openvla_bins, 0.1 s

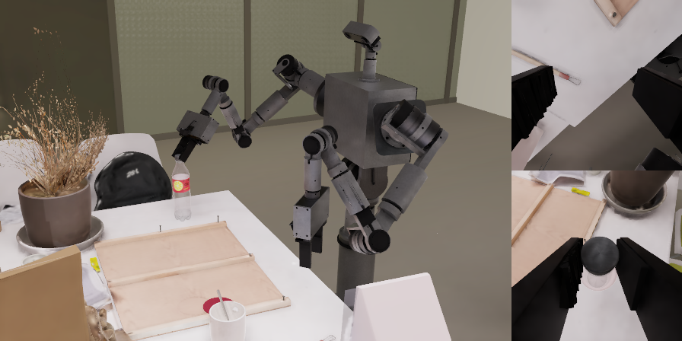R -264 -50 2100, -49 86 -17, -68 -25 69, 29. L 140 213 1529, 2 93 36, 41 -33 85, 72. Camera 928, 0 -94 -34

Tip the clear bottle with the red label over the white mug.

128 124 127 128 128 128 86 128 128 128 128 128 128 255
